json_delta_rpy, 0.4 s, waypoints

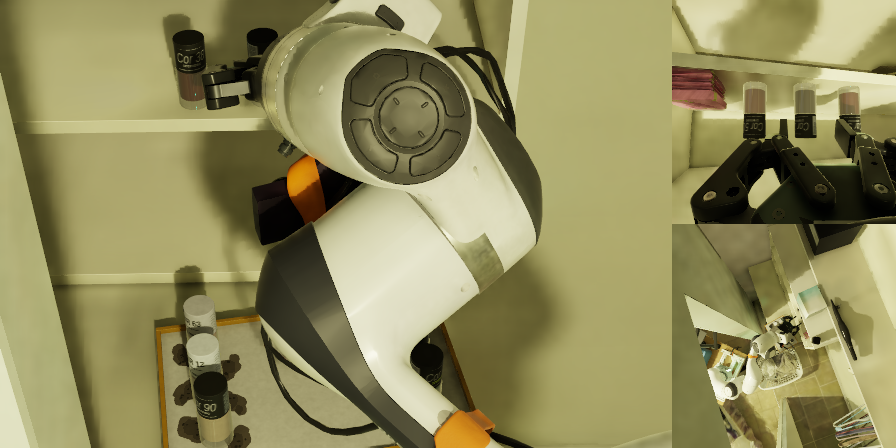R 758 -402 1059, 82 -39 -42, 43 90 0, 51. Camera 169 65 1504, 57 -52 -63, -68 -74 -1

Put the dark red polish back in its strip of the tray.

{"arm": {"position": {"x": 38.3, "y": -19.3, "z": -5.8}, "rotation": {"roll": -0.1, "pitch": 0.8, "yaw": -0.2}, "grip": 0.59}}
